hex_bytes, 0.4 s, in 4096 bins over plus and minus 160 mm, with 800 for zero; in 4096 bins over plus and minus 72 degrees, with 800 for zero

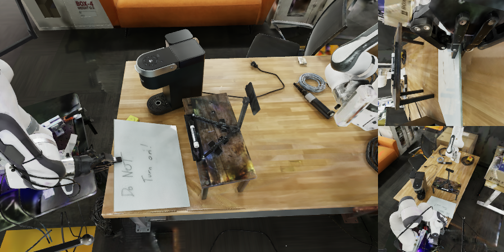R -283 829 376, 74 54 40, -56 83 -9, 9. Camera 952, 0 84 55, 100 0 0

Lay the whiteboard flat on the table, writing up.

8359928B18117FC7FDFFF
